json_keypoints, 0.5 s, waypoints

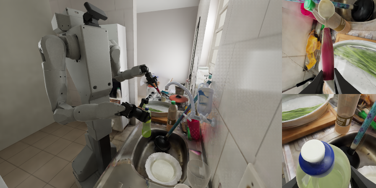R 473 107 188, 8 82 -57, 99 -12 -3, 58. L 366 390 305, 70 -5 -71, -64 -48 -60, 15. Base. Head 24 58. Camera 882 -435 601, -61 72 -34, 76 65 0
{"right": {"points": [462.5, 8.9, 256.4, 433.9, 111.8, 189.2, 511.3, 102.5, 187.1]}, "left": {"points": [282.1, 396.2, 390.0, 354.9, 381.6, 294.1, 377.6, 398.5, 315.3]}, "base": [0.0, 0.0, 0.000], "head": [0.418, 1.019]}

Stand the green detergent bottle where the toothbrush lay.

{"right": {"points": [418.5, 93.6, 261.4, 373.6, 186.9, 193.7, 432.6, 195.6, 192.9]}, "left": {"points": [282.1, 396.2, 390.0, 359.8, 385.2, 298.7, 372.7, 394.7, 310.6]}, "head": [0.417, 1.021]}
